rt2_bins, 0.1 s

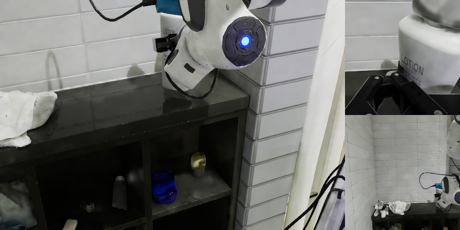R 493 -300 136, 70 -63 -32, -66 -75 3, 66. Camera 71 422 441, 44 -74 -51, -86 -51 0

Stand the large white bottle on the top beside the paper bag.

0 130 127 125 128 128 128 182
